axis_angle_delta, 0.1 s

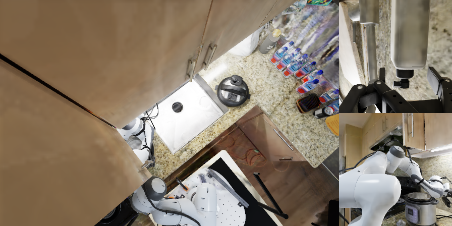R 755 -166 346, 49 -84 -22, 86 50 0, 60. Camera 300 -9 1690, 17 -14 -98, -64 -77 0

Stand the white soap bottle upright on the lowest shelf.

position: -0.3 0.0 0.0; rotation: -0.10 0.97 -0.22 0.4; gripper: 6.0
